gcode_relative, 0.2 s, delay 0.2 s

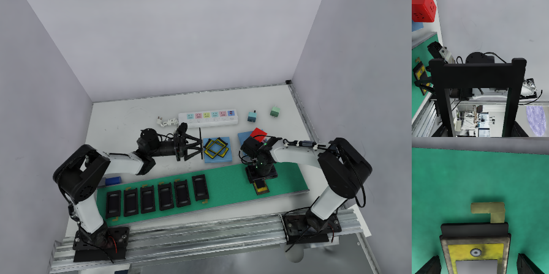R 196 -230 39, -1 -1 -100, 17 -99 1, 71. L 272 13 213, 2 -100 -2, 2 -2 100, 56. Camera -180 -6 967, 55 -1 -84, -6 -100 -3

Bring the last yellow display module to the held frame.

T1 G91 G1 X0.3 Y0.0 Z0.0 A0.0 B0.0 C0.0 S70.5
T2 G91 G1 X0.0 Y0.0 Z0.0 A0.0 B0.0 C0.0 S40.9
